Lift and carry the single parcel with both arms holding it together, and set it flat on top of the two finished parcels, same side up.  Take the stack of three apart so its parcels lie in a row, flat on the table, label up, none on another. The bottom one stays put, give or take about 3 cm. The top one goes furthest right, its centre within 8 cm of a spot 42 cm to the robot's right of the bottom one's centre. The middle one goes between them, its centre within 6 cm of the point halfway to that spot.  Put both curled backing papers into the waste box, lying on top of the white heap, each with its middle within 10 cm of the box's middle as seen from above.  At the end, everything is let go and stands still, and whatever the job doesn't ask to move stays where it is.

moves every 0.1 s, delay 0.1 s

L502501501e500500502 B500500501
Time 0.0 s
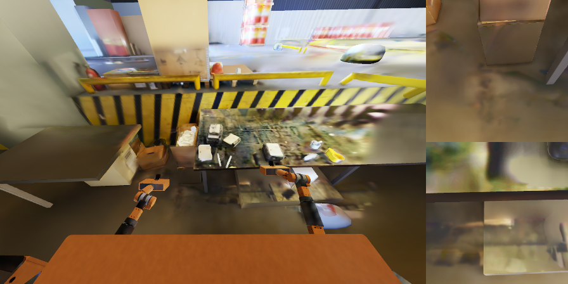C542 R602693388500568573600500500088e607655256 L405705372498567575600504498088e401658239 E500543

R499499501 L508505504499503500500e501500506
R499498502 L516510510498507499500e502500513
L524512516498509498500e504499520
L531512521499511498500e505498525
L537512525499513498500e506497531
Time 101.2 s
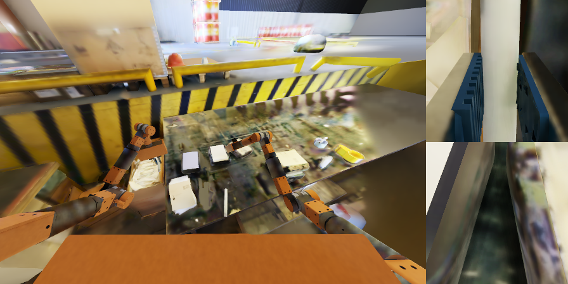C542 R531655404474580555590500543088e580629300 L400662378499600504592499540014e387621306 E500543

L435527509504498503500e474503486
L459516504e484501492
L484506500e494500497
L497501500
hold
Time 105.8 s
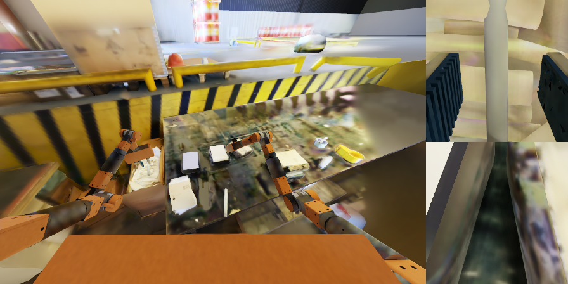C542 R531655404474580555590500543088e580629300 L378669381497600508591500542036e379622302 E500543

L585475485495505494500e527499512
L609464472493509494500e538496518
L613455460493512496500e544495518
L602453450494513499500e546493517
L580455450496513501500e542491514
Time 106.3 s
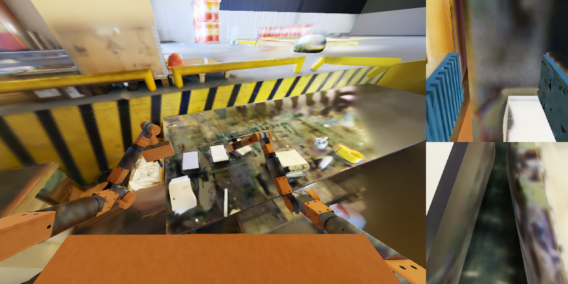C542 R531655404474580555590500543088e580629300 L425652365504600496595497530036e393620309 E500543

L556464457498512503500e534492511
L532478474499508503500e522494507
L511492491500503501500e509498503
L502498499
hold
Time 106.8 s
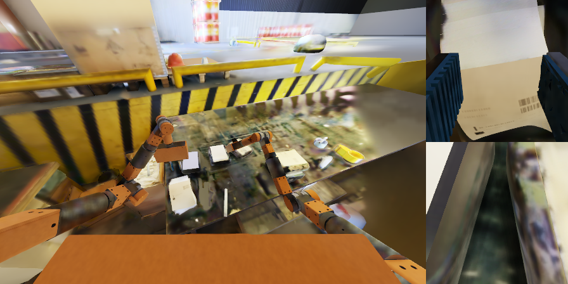C542 R531655404474580555590500543088e580629300 L445640350500600493599501517036e407617313 E500543

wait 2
L510505498499501500500e506502499
L538519491496504499500e522505497
L571534479492508498500e542508492
L594543466491511498500e557508487
L605545455491512498500e565506483
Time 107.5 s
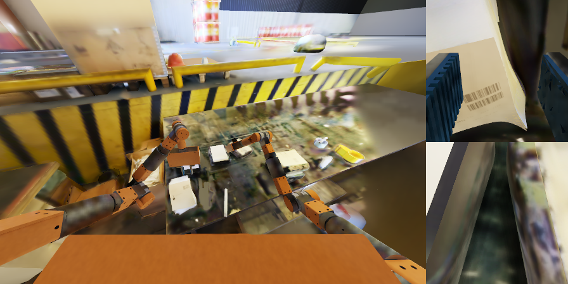C542 R531655404474580555590500543088e580629300 L466649345501599486600501509036e419618311 E500543

L603541447493512499500e566501480
L591532447495510499500e560498479
L570522455497508499500e547496481
L543512471499505500500e529496488
L516504488e512498495
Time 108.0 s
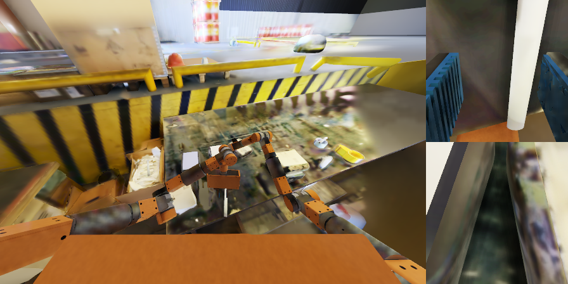C542 R531655404474580555590500543088e580629300 L511666321500597477600498491036e446618302 E500543

L503501498
hold
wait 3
L500504500
L500507499
L500507498
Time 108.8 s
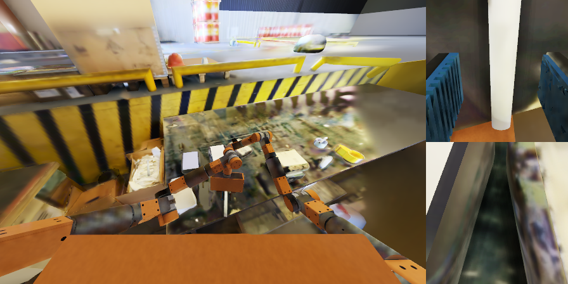C542 R531655404474580555590500543088e580629300 L513667319499597477600499491036e449618300 E500543

L501507499
L501507499
L500506499e504506492
L500505500e505506491
L501505498
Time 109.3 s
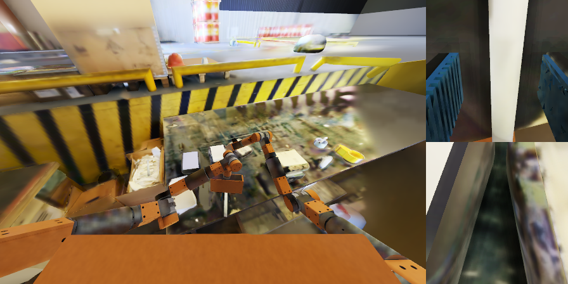C542 R531655404474580555590500543088e580629300 L513671319499597477600499491036e449620299 E500543

L501504499
L500503499
L500504499
L500505500
L500505500
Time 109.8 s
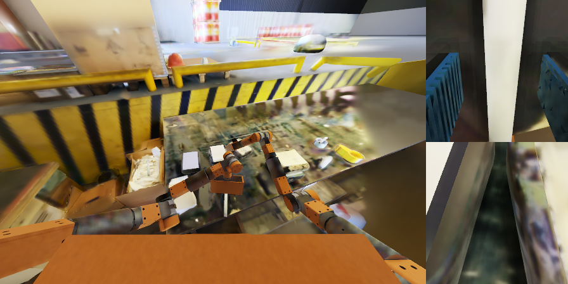C542 R531655404474580555590500543088e580629300 L513673319499597477600499491036e450621297 E500543

L500504500
L500504500e503504494
L500505500e503504493
L501505498
L500502499
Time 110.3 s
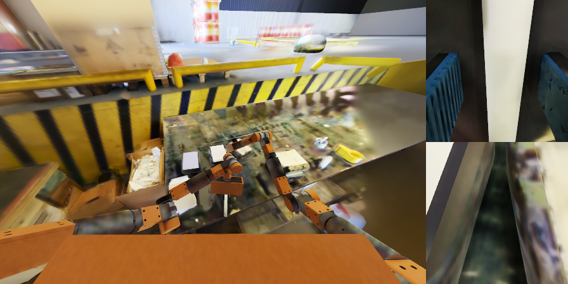C542 R531655404474580555590500543088e580629300 L513675319499597477600499491036e451622296 E500543

hold
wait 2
L500501500500501500495
L500501500500501500495
L500500500500500499492
L501500500500500499492
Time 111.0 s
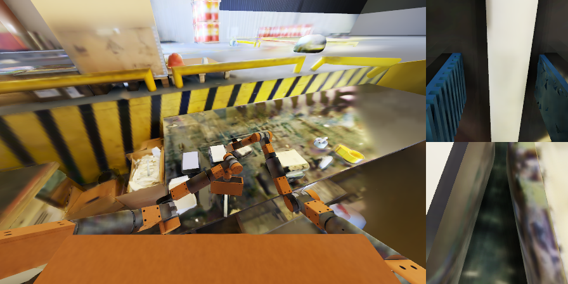C542 R531655404474580555590500543088e580629300 L513675319498597477600499490031e451622295 E500543

L500501500500500500492
L500501500500500500492
L501500500500500500492
L501500500500500500492
L501500500500500499492
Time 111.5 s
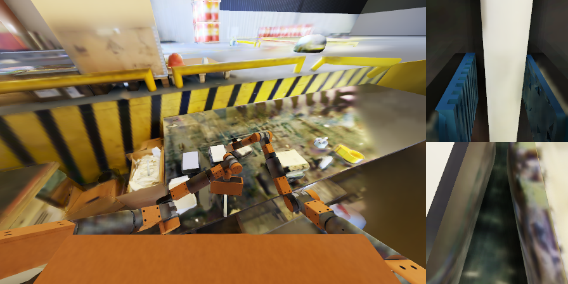C542 R531655404474580555590500543088e580629300 L513675319498597477600500491020e451622295 E500543

L500501499500501499492
L500500499500501500493
L500500500500500500495
L500500500500500500494
L500500500500500500506
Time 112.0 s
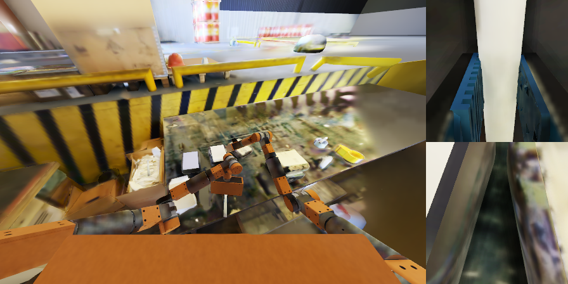C542 R531655404474580555590500543088e580629300 L513675319499597477599499490015e451622295 E500543

hold
L500494500
L500488500
L500486500
L500487500
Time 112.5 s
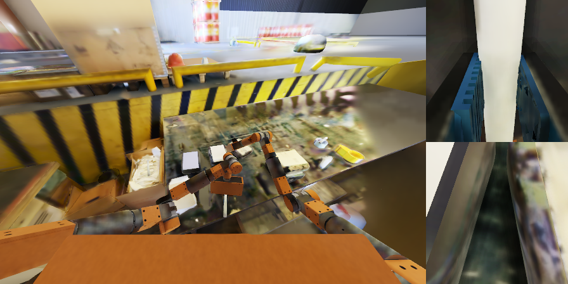C542 R531655404474580555590500543088e580629300 L513673318499597476599499490014e451622296 E500543

L500486500
L501486501
L501489501
L500495500
hold
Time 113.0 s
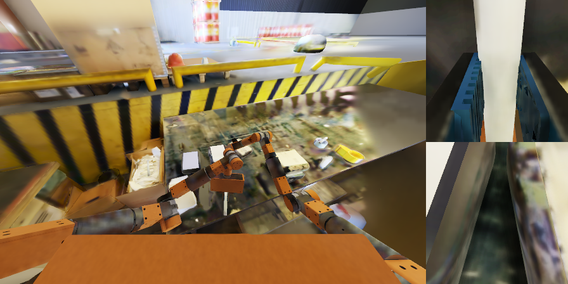C542 R531655404474580555590500543088e580629300 L513667318499597476599499490014e452620297 E500543

hold
hold
L495499507e494499506
L480497523502500499500e477496519
L460493543505500499500e454490535
L443485557507500499500e435480546
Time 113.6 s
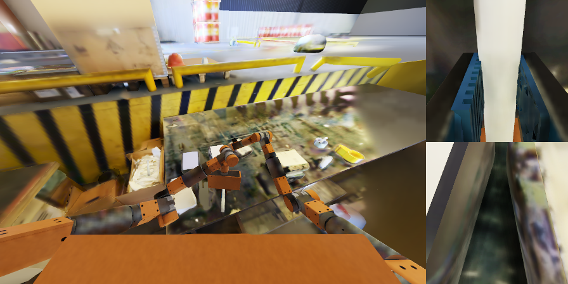C542 R531655404474580555590500543088e580629300 L508665324500597478599497489014e444618302 E500543

L432473563508500498500e424469549
L428464560508500498500e420460544
L432460550507499499500e426456535
L445463536505499499500e441460523
L466475520503499499500e463473512
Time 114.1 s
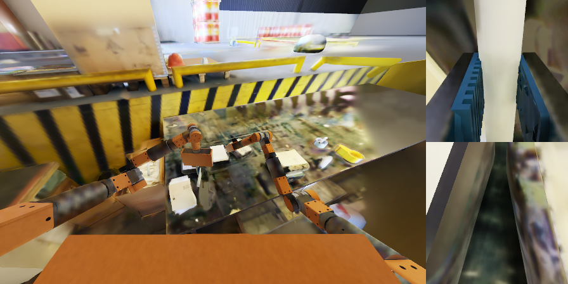C542 R531655404474580555590500543088e580629300 L475650351504599489599495489014e410602323 E500543

L486490508e485489504
L496499502
hold
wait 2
L496501506501499500500e499500500
L482502524501495500500e493501499
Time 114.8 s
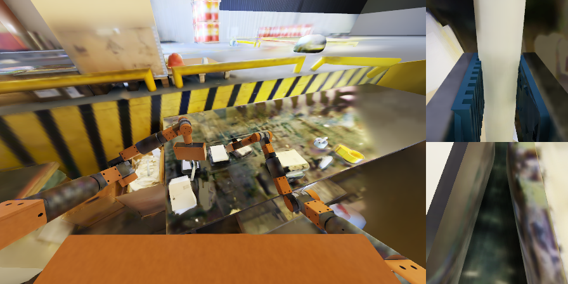C542 R531655404474580555590500543088e580629300 L469645356505600492599494489014e401596325 E500543

L461504545501491499500e487502497
L437509558501487500500e480504496
L414514560500484501500e476505494
L395520552498482501500e472505492
L383527536496482501500e470505491
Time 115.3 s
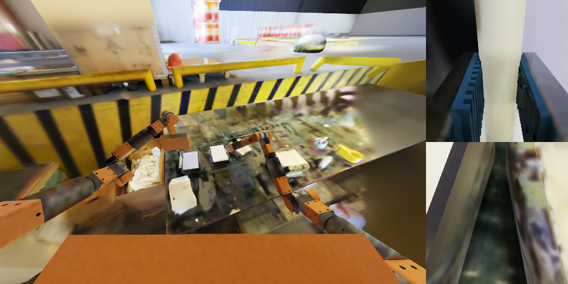C542 R531655404474580555590500543088e580629300 L438649382506600494599494510015e393597324 E500543

L380532516494484501500e471505490
L386534496492486500500e473505489
L401534481491488499500e476504490
L422530473492491498500e481504491
L445524473493494498500e485504492
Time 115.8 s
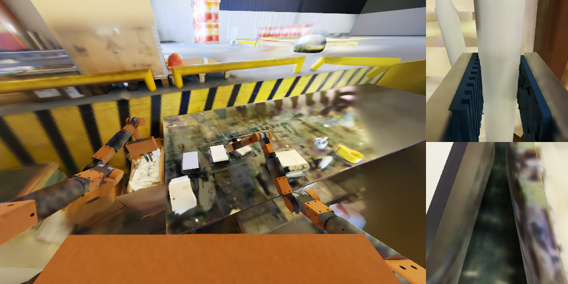C542 R531655404474580555590500543088e580629300 L381666384508598483594498535015e380599319 E500543

L470515482496496498500e491502496
L489505493e497501498
L499501499
hold
hold
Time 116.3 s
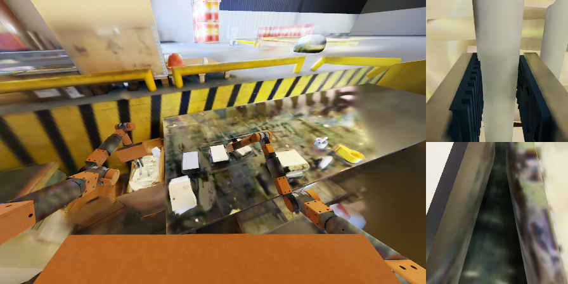C542 R531655404474580555590500543088e580629300 L369671378511597479592498540015e376600317 E500543

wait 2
L500503500
L500505500
L500505500
L500505500
L500504500
L500504500
L500504500
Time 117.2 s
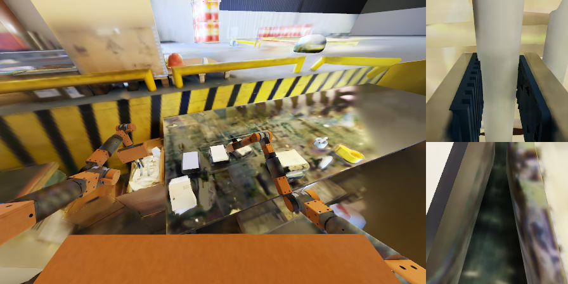C542 R531655404474580555590500543088e580629300 L370674378511597479592498540015e376600317 E500543

L500505500
L500505500
L500504500
L500504500
L500505500
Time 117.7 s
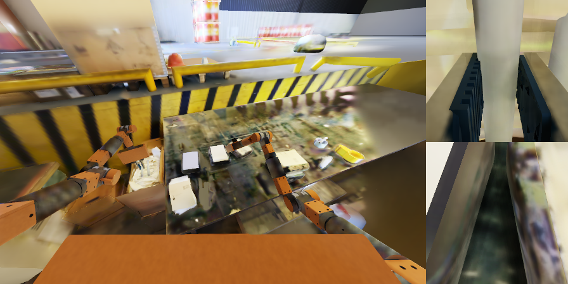C542 R531655404474580555590500543088e580629300 L370676378511597479592498540015e377600317 E500543

L500503500
hold
L500501500
hold
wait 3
L500500500500501500520
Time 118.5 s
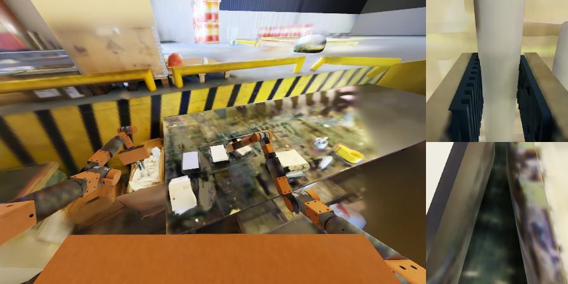C542 R531655404474580555590500543088e580629300 L370677378511597479592498540015e377600317 E500543

L500500500500500500520
L500501500500500500513
hold
hold
hold
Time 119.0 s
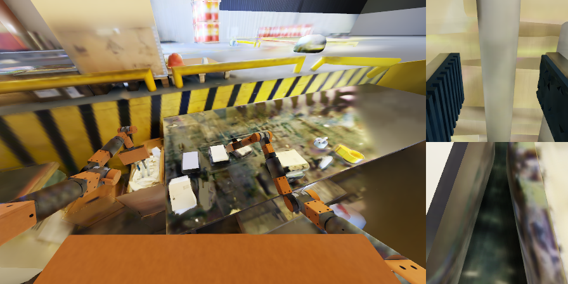C542 R531655404474580555590500543088e580629300 L370677378511597479592498539035e377600317 E500543

hold
L500494500
L500488499
L499486500
L499487500
L501487498500500500540
L502487496500500501540
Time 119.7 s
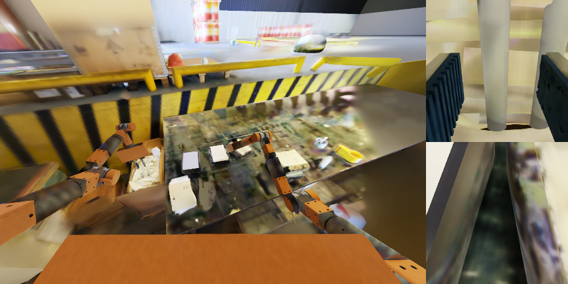C542 R531655404474580555590500543088e580629300 L370671378511597479592498539040e376601317 E500543

L502488495500500500540
L502488495500500500530
L501489495500500500518
L501490495500500500505
L501489494
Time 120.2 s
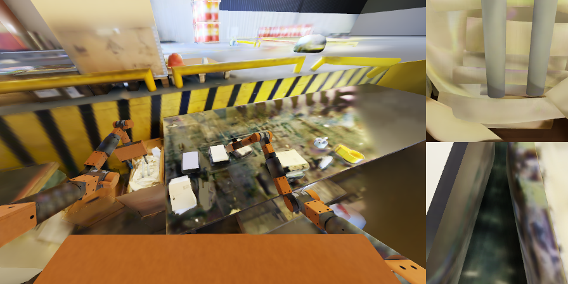C542 R531655404474580555590500543088e580629300 L371665375511597479592498539087e375603315 E500543

L502488493
L502489494
L502490494
L502489494
L501494497
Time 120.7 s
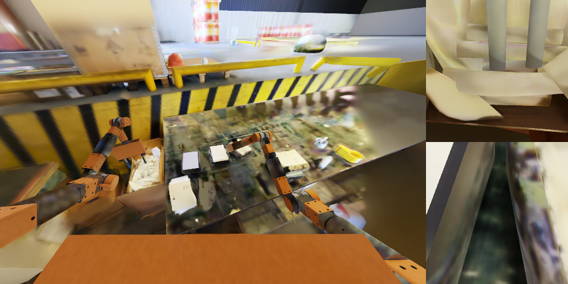C542 R531655404474580555590500543088e580629300 L372658371511597479592498539087e374606313 E500543

hold
hold
hold
hold
hold
